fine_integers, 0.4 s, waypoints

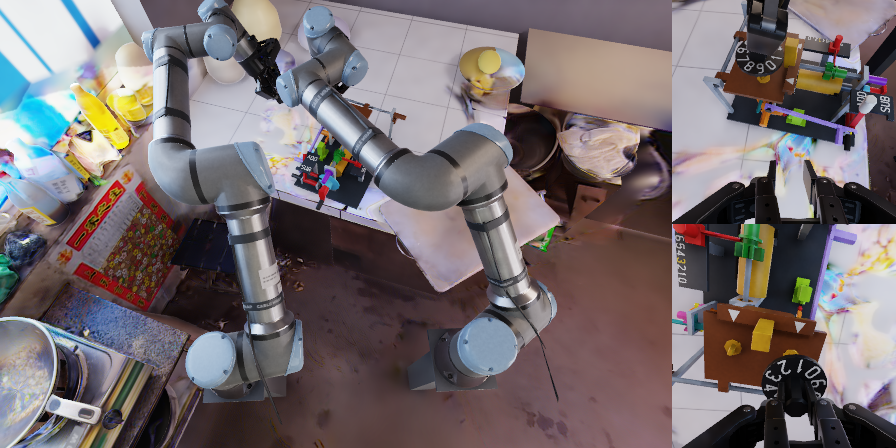R 786 9 233, 25 -8 -96, 28 96 -1, 23. L 789 172 233, -12 -46 -88, -96 27 -1, 30. Camera -122 18 1068, 47 0 -89, -4 -100 -2
78621,945,23322,4062,28461,-685,2296,78925,17188,23306,16391,-21754,4205,2992

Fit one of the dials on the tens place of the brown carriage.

78656,811,22293,4093,28479,-700,0,78908,17169,23281,16382,-21754,4200,2945
